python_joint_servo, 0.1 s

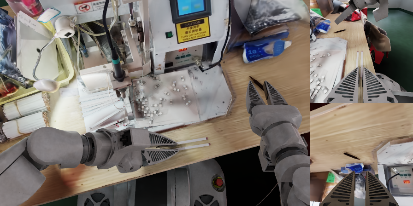R joints -93 -30 1 -130 -127 56 34, 592 -269 60, 84 -1 -55, 1 100 0, 30. L joints 65 45 41 -114 -20 37 -44, 447 -54 0, 14 -75 -64, -98 -18 -1, 10. Camera 285 -12 798, 33 0 -94, 1 -100 0
right.servo_j([-1.623, -0.523, 0.012, -2.262, -2.211, 0.972, 0.590])
right.gripper.move(0.030)
left.servo_j([1.127, 0.791, 0.709, -1.985, -0.352, 0.652, -0.773])
left.gripper.move(0.010)

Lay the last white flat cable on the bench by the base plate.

right.gripper.move(0.031)
left.servo_j([1.139, 0.838, 0.656, -2.065, -0.396, 0.704, -0.782])
